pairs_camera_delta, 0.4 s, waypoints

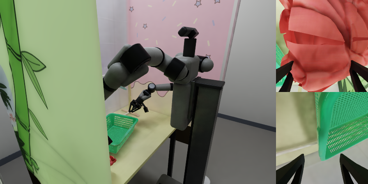R -55 154 1212, -62 77 10, -34 -15 -93, 54. L -231 272 740, -17 91 38, -52 24 -82, 82. Camera 703, 0 -94 -34

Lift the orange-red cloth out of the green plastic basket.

R: position x=+0 y=+0 z=+0 grip=+2 | L: position x=-1 y=+74 z=+31 rotation rx=+1.0 ry=+0.5 rz=+1.1 grip=-14
